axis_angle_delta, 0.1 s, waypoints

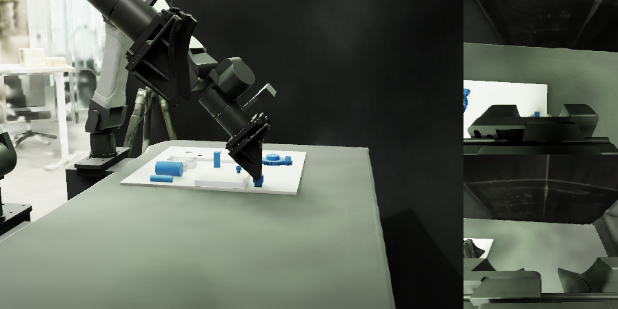R 337 -243 236, 75 2 -66, 3 -100 1, 73. L 412 77 38, 68 3 -73, 5 -100 0, 28. Camera 558 -1025 333, -17 96 -22, 98 18 0

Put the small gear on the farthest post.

right position: 0.0 0.0 -0.1; rotation: 0.27 0.95 -0.17 0.2
left position: -0.1 0.6 -0.7; rotation: -0.07 0.98 0.19 0.5; gripper: 2.8
